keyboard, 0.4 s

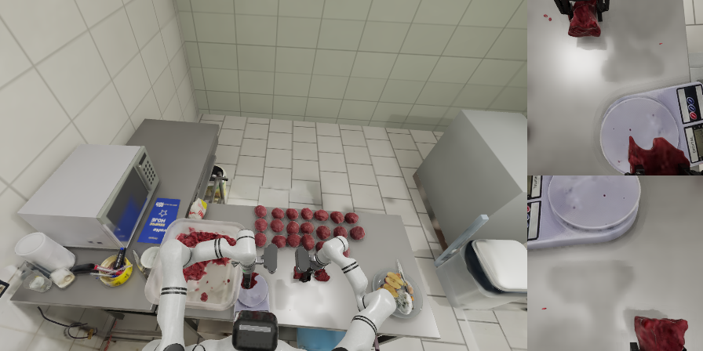R 199 1150 397, -25 97 2, 5 -1 100, 40. L -40 1036 334, 0 100 0, -13 0 -99, 39. Camera 1200, 1 76 65, 100 -2 0

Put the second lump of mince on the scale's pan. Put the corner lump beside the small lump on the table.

R> d6 f23 w1 z19 L> d11 f36 s1 x2
